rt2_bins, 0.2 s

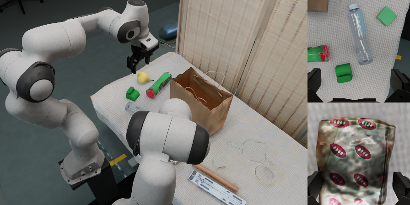R 352 36 34, 0 0 -100, -98 20 0, 85. L 395 335 377, 0 0 -100, -98 -19 0, 85. Camera -82 -411 1170, 38 51 -77, 80 -60 0

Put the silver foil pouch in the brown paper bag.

0 128 128 129 129 128 128 12 126 127 128 127 128 129 0
